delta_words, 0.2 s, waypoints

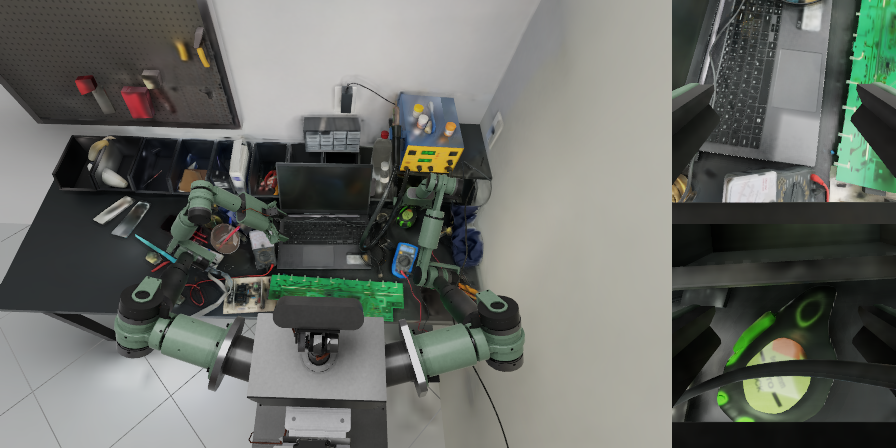R 325 1241 795, 1 95 32, 100 1 -8, 73. L -147 1068 595, 58 81 10, 15 1 -99, 73. Camera 1294, 2 87 50, 100 -2 0

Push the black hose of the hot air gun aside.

R left 2 down 9 away 3 tipaway 0 open 1 L away 2 tipaway 0 open 2
